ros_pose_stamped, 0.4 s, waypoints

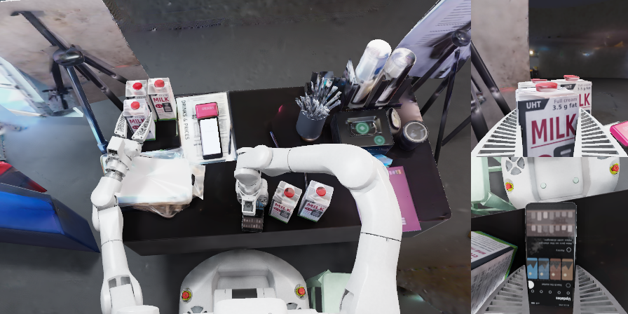R 428 -44 26, -1 -9 -100, 12 99 -9, 70. L 732 364 156, 97 -25 -3, -25 -97 -2, 83. Camera 27 20 1324, 41 0 -91, -3 -100 -1
right_pose: {position: {x: 0.4276, y: -0.0435, z: 0.0265}, orientation: {x: -0.059, y: -0.997, z: 0.044, w: 0.002}}
right_gripper: {position: 0.0697}
left_pose: {position: {x: 0.7317, y: 0.3640, z: 0.1564}, orientation: {x: 0.710, y: -0.097, z: 0.694, w: 0.078}}
left_gripper: {position: 0.0833}

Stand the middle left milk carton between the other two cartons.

right_pose: {position: {x: 0.4263, y: -0.0317, z: 0.0999}, orientation: {x: -0.060, y: -0.997, z: 0.042, w: 0.000}}
right_gripper: {position: 0.0289}
left_pose: {position: {x: 0.7243, y: 0.3652, z: 0.2350}, orientation: {x: 0.703, y: -0.095, z: 0.701, w: 0.077}}
left_gripper: {position: 0.0427}
